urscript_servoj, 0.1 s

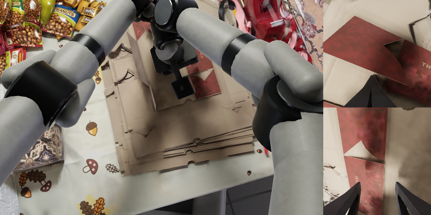R joints -56 7 -74 -60 -66 -56 -64, 451 -50 48, 12 -30 -95, -34 88 -33, 45. L joints -43 -12 -27 -31 -3 44 -35, 574 -6 24, 18 -34 -92, -71 -69 12, 0. Camera 172 -85 760, 21 12 -97, 9 -99 -10
servoj([-0.9817, 0.1268, -1.2832, -1.0456, -1.1540, -0.9720, -1.1175]) # right
rq_move(128) # right
servoj([-0.7514, -0.2056, -0.4753, -0.5383, -0.0593, 0.7654, -0.6174]) # left
rq_move(255) # left

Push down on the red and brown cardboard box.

servoj([-0.9699, 0.1154, -1.2844, -1.0241, -1.1767, -0.9697, -1.1183]) # right
rq_move(129) # right
servoj([-0.7377, -0.2086, -0.4533, -0.5423, -0.0989, 0.7739, -0.6373]) # left
